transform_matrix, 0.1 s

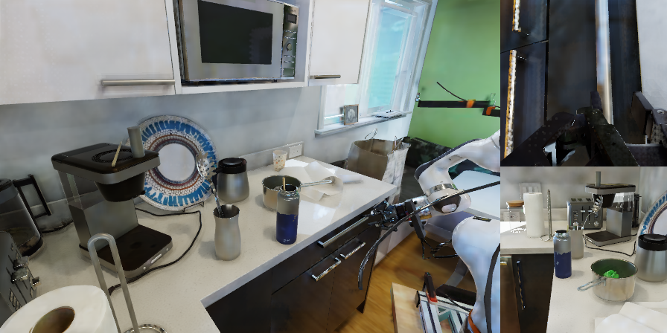R 249 -494 -50, 88 11 -46, 47 -26 84, 34. Camera 324 543 550, 41 -84 -36, -90 -43 -1
matrix: 0.031 0.474 0.880 0.249 0.958 -0.264 0.109 -0.494 0.284 0.840 -0.462 -0.050; gripper: 0.034

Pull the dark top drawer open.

matrix: 0.030 0.471 0.882 0.264 0.966 -0.241 0.095 -0.493 0.257 0.849 -0.462 -0.066
